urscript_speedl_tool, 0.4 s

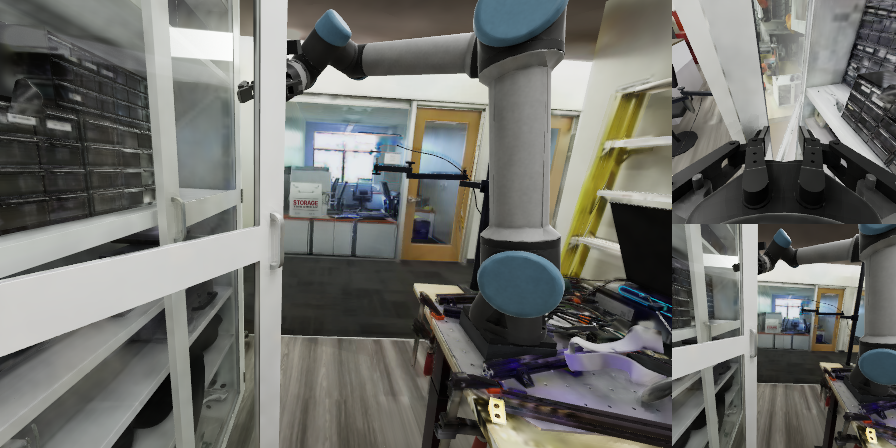R -156 -124 536, -20 42 -88, -98 0 22, 36. Camera 121, 1 20 98, 100 -6 0

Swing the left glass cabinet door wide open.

speedl(in_tool([0.008, -0.057, 0.013, 0.00, 0.00, 0.00]), a=5)
rq_move(147)
